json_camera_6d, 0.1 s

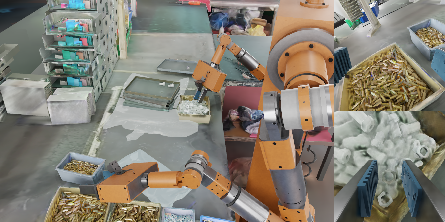R 146 -60 1380, -38 87 32, -50 -48 72, 25. L -195 196 823, -88 13 46, 44 -19 88, 88. Camera 760, 0 -83 -55
{"right": {"position": [0.146, -0.060, 1.380], "rotation": [-0.778, -0.111, -0.619, -0.503, -0.482, 0.718], "gripper": 0.025}, "left": {"position": [-0.195, 0.196, 0.823], "rotation": [-0.202, -0.973, -0.113, 0.437, -0.193, 0.878], "gripper": 0.088}}

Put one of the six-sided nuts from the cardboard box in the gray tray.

{"right": {"position": [0.146, -0.056, 1.383], "rotation": [-0.776, -0.105, -0.622, -0.508, -0.480, 0.715], "gripper": 0.024}, "left": {"position": [-0.195, 0.197, 0.825], "rotation": [-0.204, -0.973, -0.113, 0.438, -0.194, 0.878], "gripper": 0.088}}
